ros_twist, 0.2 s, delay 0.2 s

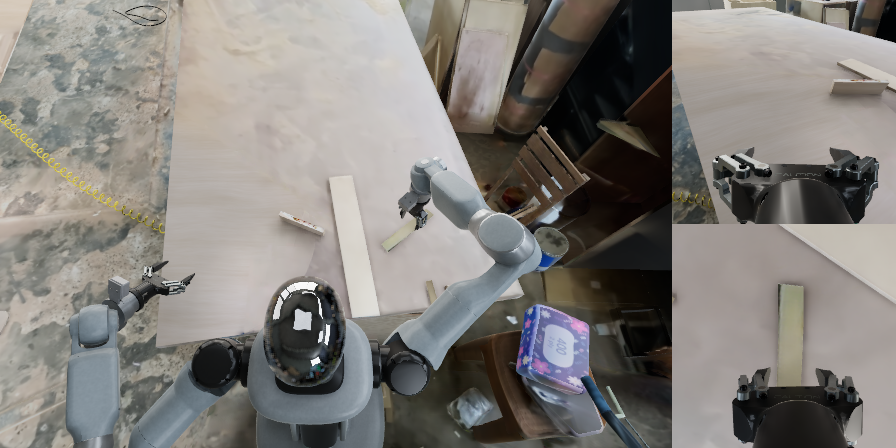R 512 -319 851, -1 -1 -100, 74 67 -2, 64. L 297 431 939, 73 -35 -59, -41 -91 3, 101. Camera -92 -43 1996, 46 -1 -89, 1 -100 1

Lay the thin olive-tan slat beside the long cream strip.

right_twist: {linear: {x: 0.001, y: -0.007, z: -0.007}, angular: {x: 0.00, y: 0.00, z: 0.00}}
right_gripper: {position: 0.064}
left_twist: {linear: {x: 0.000, y: 0.000, z: 0.000}, angular: {x: 0.00, y: 0.00, z: 0.00}}
left_gripper: {position: 0.101}
